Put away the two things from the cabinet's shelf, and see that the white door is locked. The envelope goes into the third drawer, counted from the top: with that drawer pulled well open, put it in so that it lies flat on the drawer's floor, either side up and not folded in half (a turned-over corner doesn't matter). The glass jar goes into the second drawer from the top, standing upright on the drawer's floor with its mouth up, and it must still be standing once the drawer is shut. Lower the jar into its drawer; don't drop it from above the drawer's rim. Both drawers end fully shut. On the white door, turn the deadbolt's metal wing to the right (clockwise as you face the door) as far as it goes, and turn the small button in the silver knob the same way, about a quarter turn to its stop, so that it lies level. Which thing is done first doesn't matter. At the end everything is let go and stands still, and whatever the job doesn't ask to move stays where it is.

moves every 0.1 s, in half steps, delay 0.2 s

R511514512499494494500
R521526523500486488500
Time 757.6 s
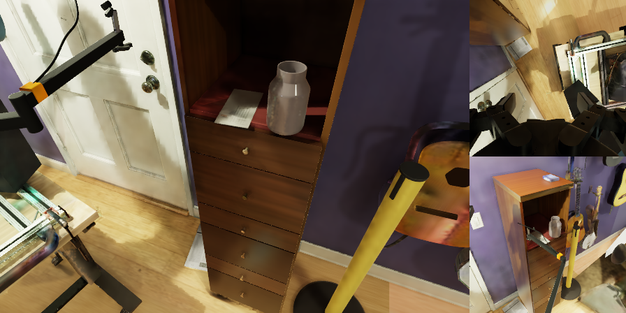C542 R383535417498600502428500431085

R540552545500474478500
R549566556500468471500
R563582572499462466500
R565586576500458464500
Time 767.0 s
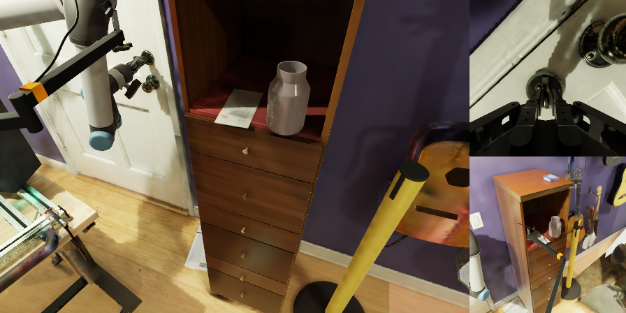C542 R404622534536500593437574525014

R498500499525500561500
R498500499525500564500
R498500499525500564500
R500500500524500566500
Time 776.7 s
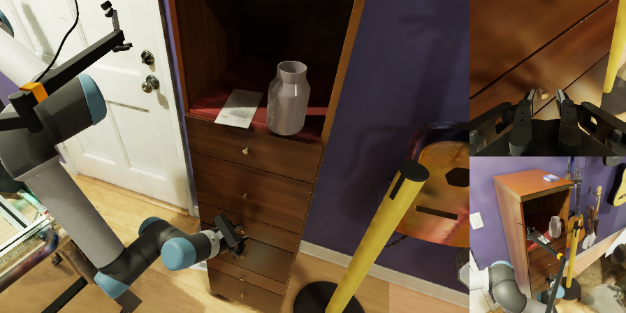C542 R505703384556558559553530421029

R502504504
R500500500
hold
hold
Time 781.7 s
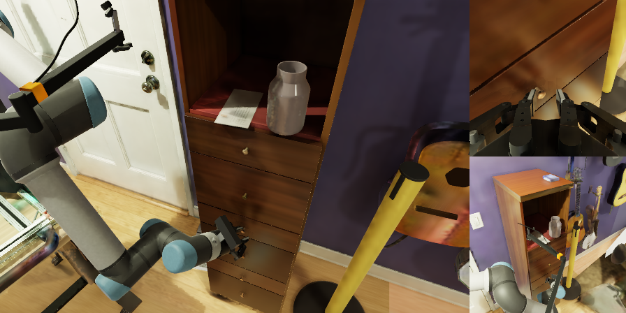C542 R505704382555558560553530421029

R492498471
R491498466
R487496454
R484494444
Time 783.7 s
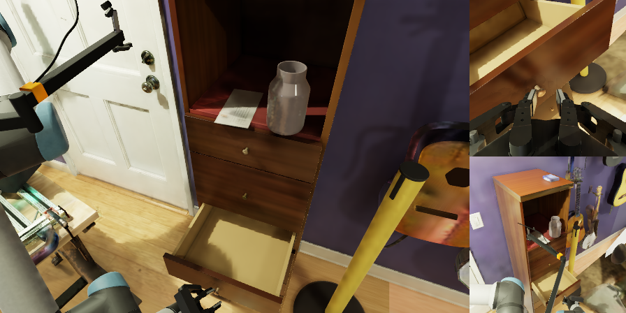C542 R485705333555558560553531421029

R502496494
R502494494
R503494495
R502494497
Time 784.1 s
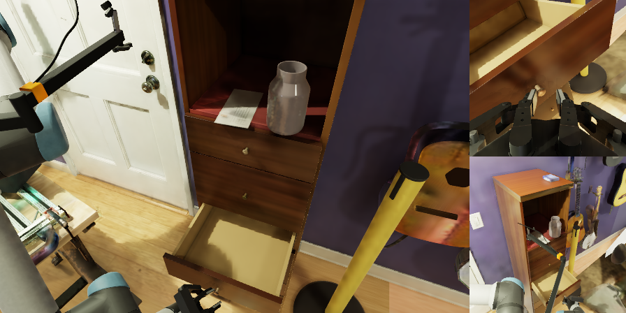C542 R485705333555558560553531421029

R503494495
R502496497
R503496495
R502496497
R502496497
R502496497
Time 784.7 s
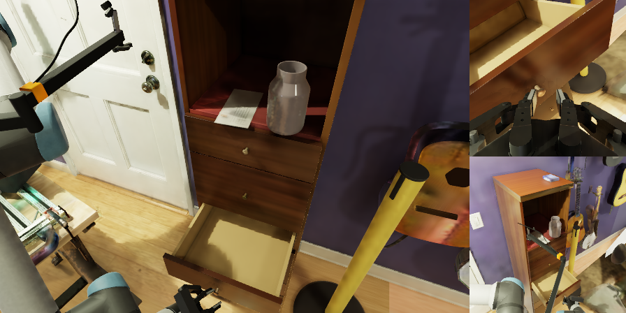C542 R485705332555558560553531421029

R502496497
R502496497
R496494495
R487490494
R471478479493498496500
R460466462490496493500
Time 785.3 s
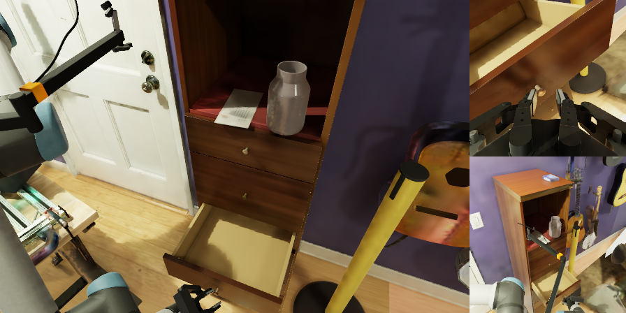C542 R484704332555558560553531421029

R448428473475490484500
R440398497463486476500
R435372515453482469500
R436370513453482469500
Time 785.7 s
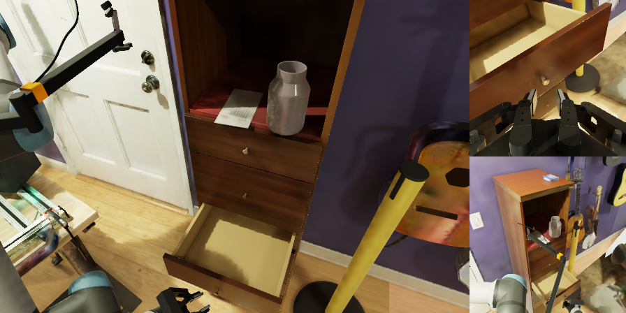C542 R477697329557560556558519421029

R444368521453482469505
R449368527453480469505
R463368538454478468505
R472368546455476466500
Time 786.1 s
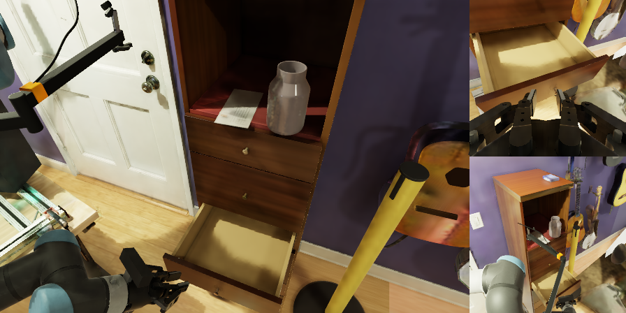C542 R465674332563564544567484428031

R485368557456476464500
R493368562456474464500
R500370567458474466500
R499370568458474466500
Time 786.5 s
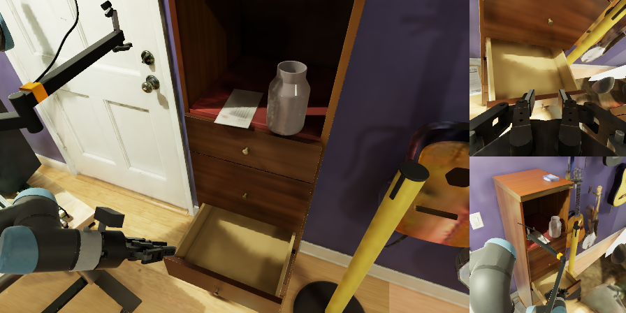C542 R460650341571561536569451447034

R499370571460474467500
R501370572458474466500
R513374575461474468500
R521378581463474469500
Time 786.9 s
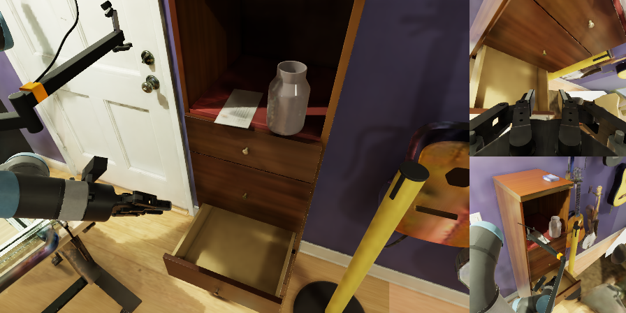C542 R459627353578554533562426475034

R541390587468474472500
R555398591471476474500
R570416586480480480500
R575428582485482483500
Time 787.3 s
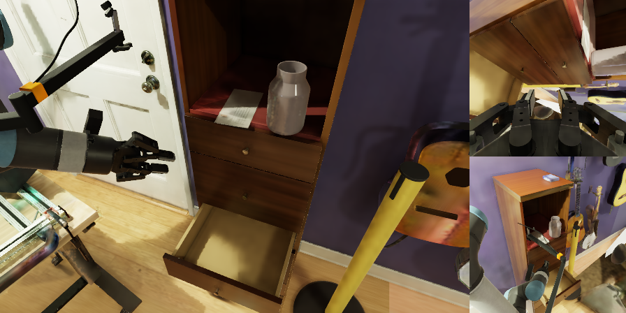C542 R464606367582546534548412503034

R563450565490486489500
R547460552492488490500
R523478527496494495500
R510488514
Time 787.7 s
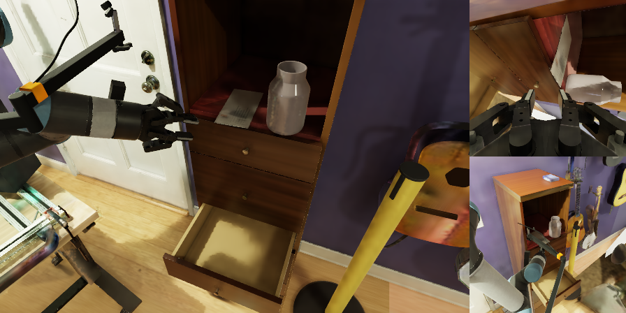C542 R477594382582541539538409517034

R501496503
R501496503
R501496503
hold
hold
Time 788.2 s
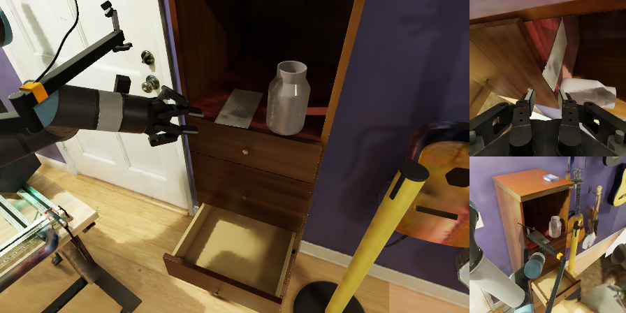C542 R479592383582541540536409518034

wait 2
R502510504504492493500
R504520505509482487500
R509534508514468478500
R511542509517462473500
R524536518514472478500
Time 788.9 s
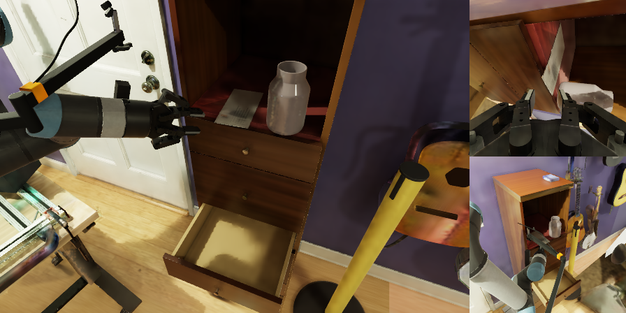C542 R479594384581534547530406517034

R533524526509484487500
R538512530502494497500
R534510529
R528508523
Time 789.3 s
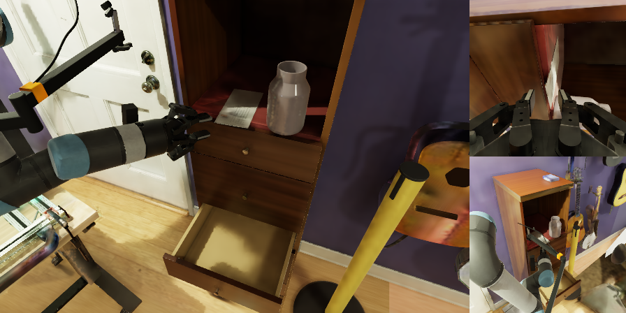C542 R484598388576521562516402514034

R523510520
R512510510
R504510505
R500508500502502501466
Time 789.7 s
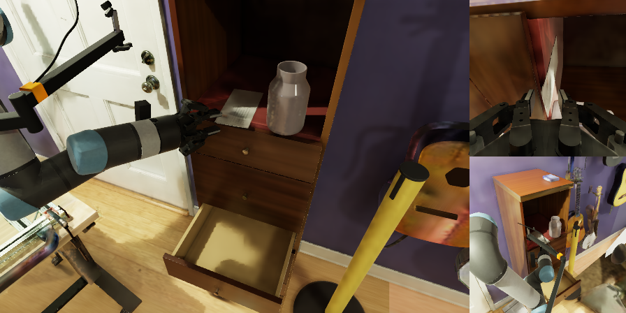C542 R489598392575520563515402514034

R500508500502502501466
R500506500502500501468
R500504500500500500482
R500502500500500500490
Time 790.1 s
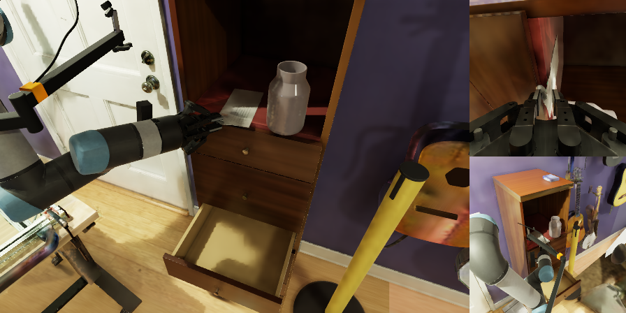C542 R489599392575520563516402513013

R498500499500500500490
R500500500500500500490
hold
hold
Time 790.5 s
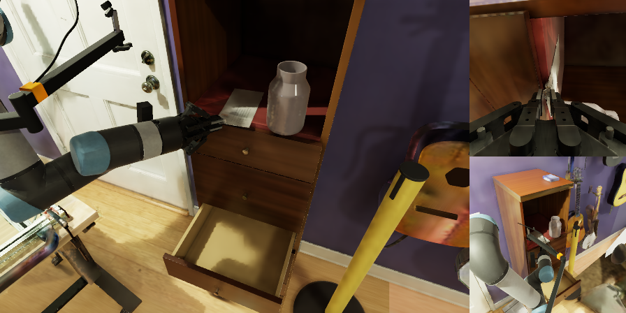C542 R489600392575520563516402513010

hold
hold
hold
hold
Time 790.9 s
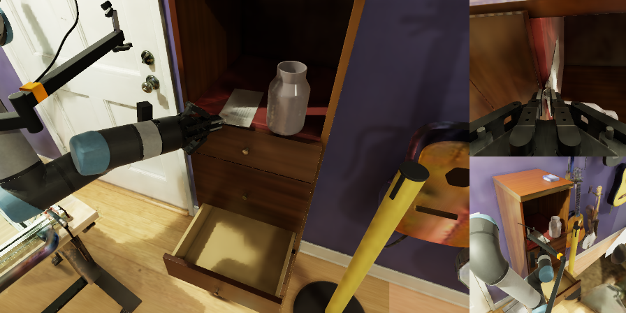C542 R489599392575520563516402513010

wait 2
R492496483
R486492467
R473490439500504500490
R464490427500510500490
R455492411500516500490
R453492407498520499490
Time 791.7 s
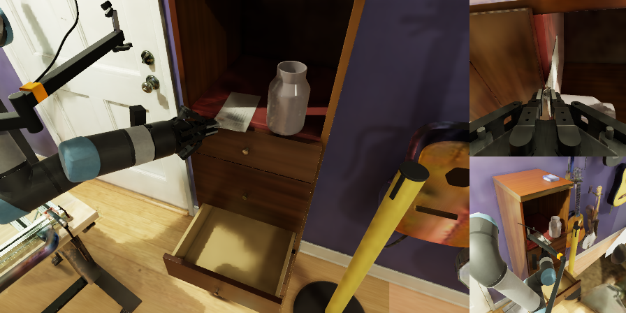C542 R486599385576521562516402512010

R453496403497526501490
R455502401498530503490
R459510402497534505490
R459518402498538506490
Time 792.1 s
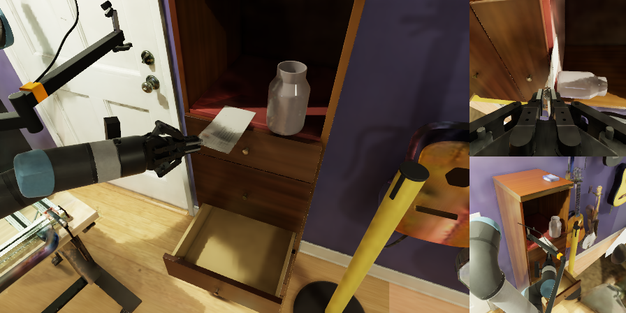C542 R478598369584521550518402511010

R467520419498534506490
R473518435499528504490
R487512465498516503490
R494508484499508502490
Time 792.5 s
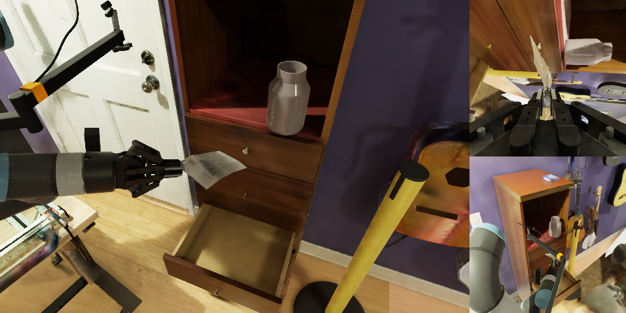C542 R471601352592525531523403508010

R498504499
hold
hold
hold
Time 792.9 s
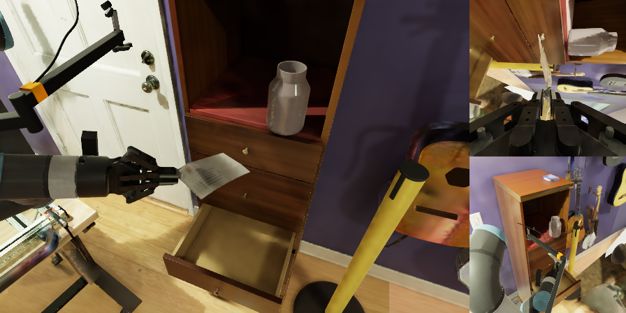C542 R470602349593526526525403507010

hold
hold
hold
hold
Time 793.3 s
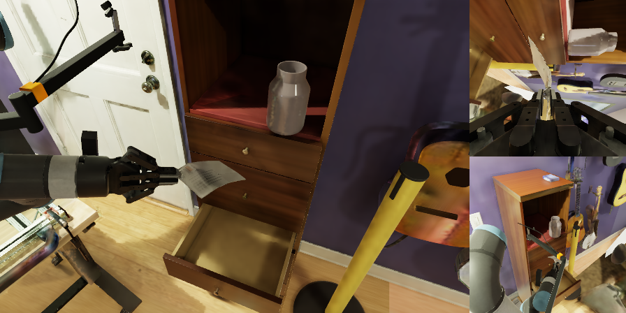C542 R470602349593526526525403507010

hold
hold
hold
hold
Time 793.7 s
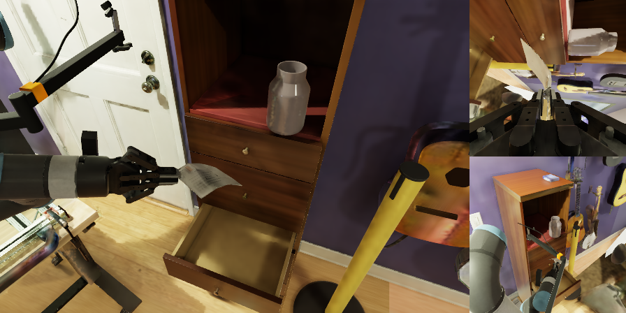C542 R470602349593526526525403507010

hold
hold
hold
R507522504499506504490
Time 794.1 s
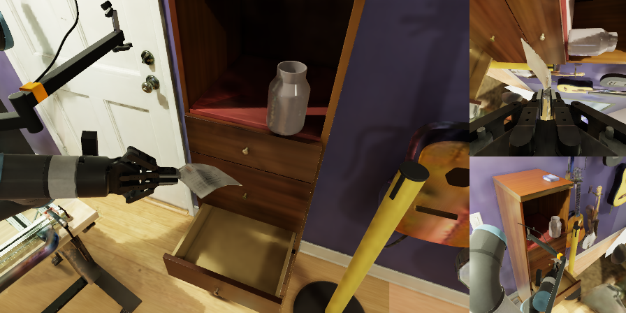C542 R470602349593526526525403507009

R513542509501512510490
R525580516500522519490
R534602522498528525490
R542626527498534529490
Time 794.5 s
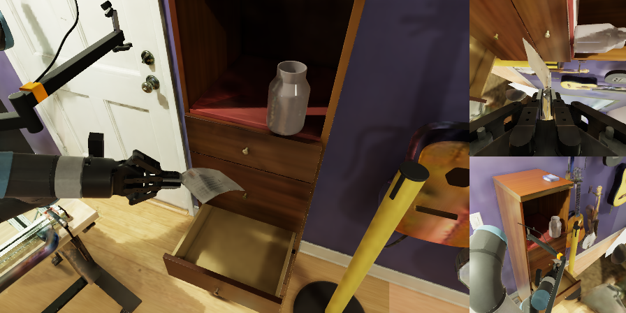C542 R471607350593530521529405506009

R545632527498534532490
R546632525499532531490
R547628523500528526490
R548624522502526523490
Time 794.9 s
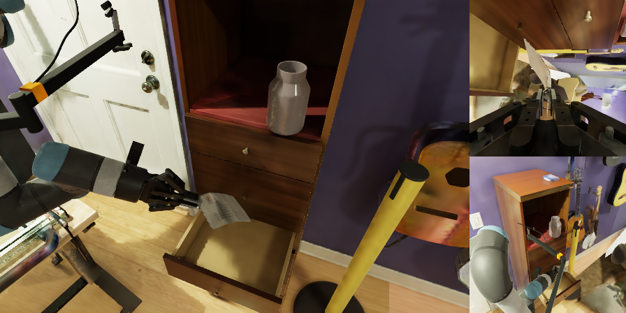C542 R478629354588547501547412499009

R547622519503522521490
R550618516503520521491
R550616516502518518491
R547616516504518517491
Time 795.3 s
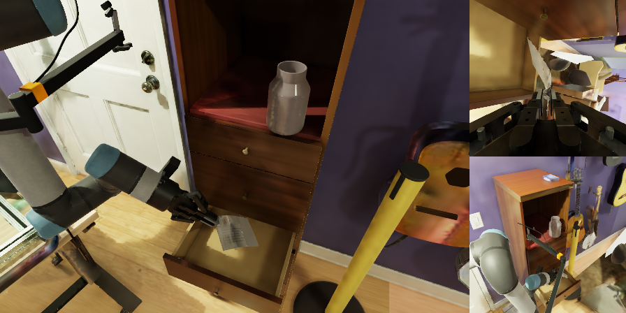C542 R487651357579560487559420490009

R540614516504516517491
R525610516505512518491
R513604516505510518491
R498594518505506515491
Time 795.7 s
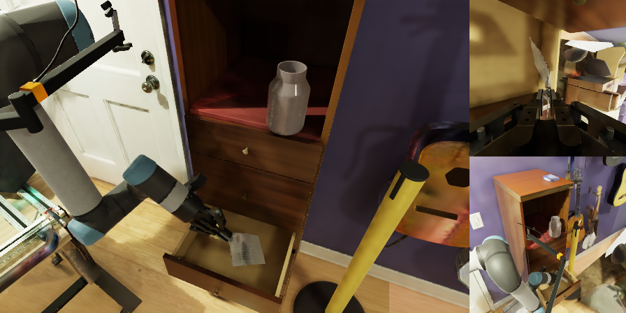C542 R495672358571568480565427481009

R491588518503504514491
R482580517504500512491
R479578515504500512491
R476574515504498512491
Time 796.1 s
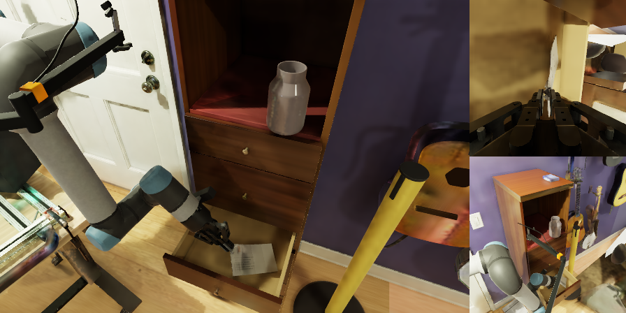C542 R495688361563575479571434477009

R477576514504500512491
R480568513504500512491
R482560512503500509491
R489536510503498507491
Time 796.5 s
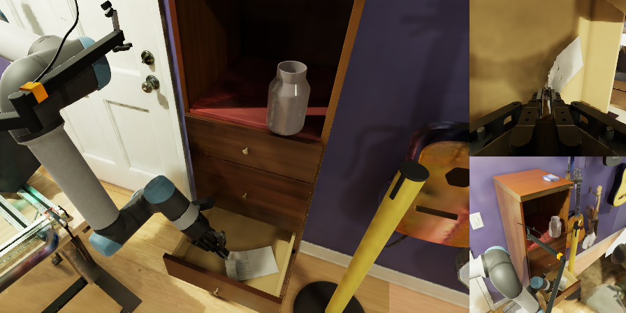C542 R490703363557580481576440474009

R495518508
R498506506
R498506506
R498506506
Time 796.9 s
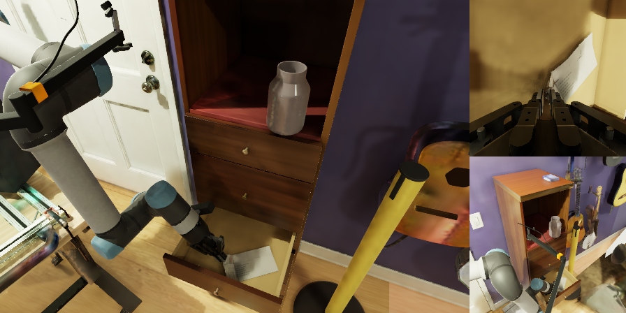C542 R489707363555582482577442474009

R498506506
R498506506
R498506506
R498506506500500500521
R498504506500500500521
R490490508502500501521
R483476511501498503511
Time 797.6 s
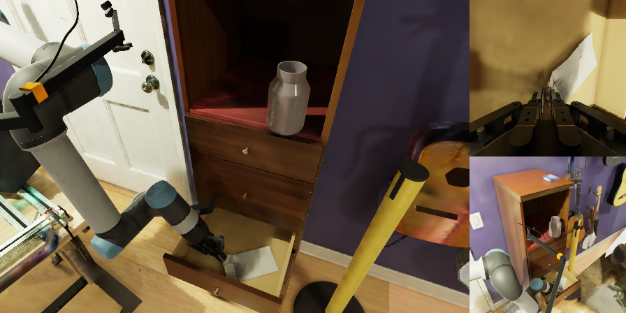C542 R489707363555581482577442474014

R482442510504500498500
R486422507505500492500
R491396503511504486500
R492384502515504484500
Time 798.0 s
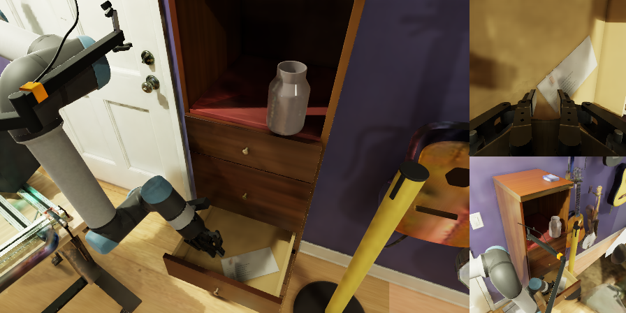C542 R485700365555582484577443473030

R481382478528504482470
R467392455537504484470
R449430417549502487472
R439462396554502490486
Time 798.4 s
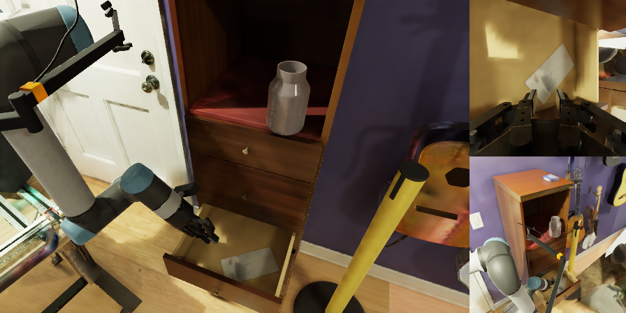C542 R481683364561579493572441463021

R434490378562500493500
R437496378563500495500
R474536400564500501500
R506576425564500508499
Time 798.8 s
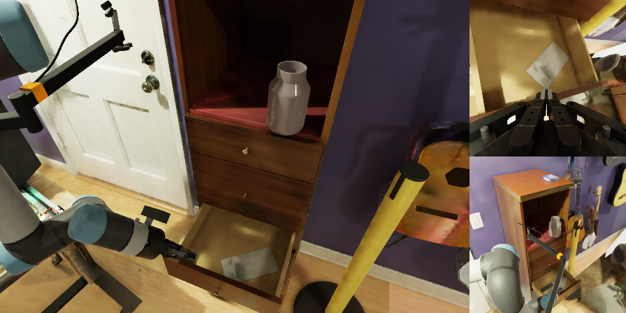C542 R470678346565573520568455443001

R533600464554500512499
R537594484542502513499
R532570509522502507499
R522548521509500504499
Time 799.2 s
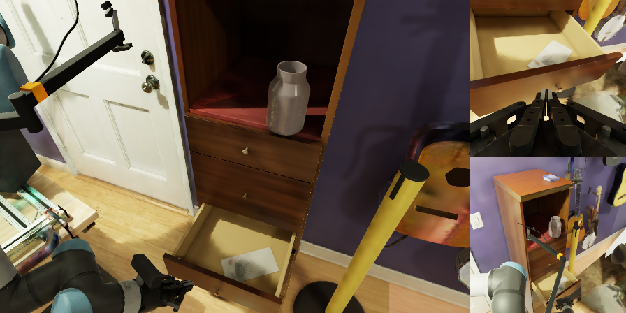C542 R470691334562563546570483430001

R510520521
R505510510
hold
hold
